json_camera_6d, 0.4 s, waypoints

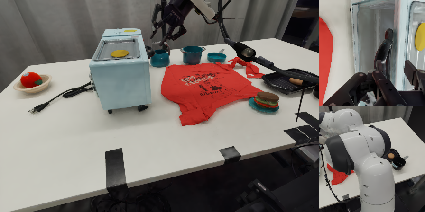R -9 -243 569, -61 70 38, -78 -42 -47, 40. Camera 391, -3 -78 -62
{"arm": {"position": [-0.009, -0.243, 0.569], "rotation": [0.165, 0.580, -0.798, -0.778, -0.421, -0.466], "gripper": 0.040}}

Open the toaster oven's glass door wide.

{"arm": {"position": [-0.002, -0.244, 0.589], "rotation": [0.154, 0.605, -0.781, -0.677, -0.512, -0.529], "gripper": 0.040}}
